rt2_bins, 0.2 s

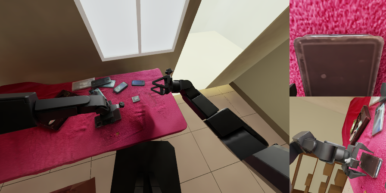R 517 -29 190, 1 100 0, 33 0 -94, 99. L 405 234 26, 0 -1 -100, -93 -38 1, 91. Base. Camera 220 24 563, 53 -1 -85, 0 -100 1

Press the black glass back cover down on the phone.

0 128 128 128 128 128 128 0 122 127 131 130 132 127 21 128 128 128
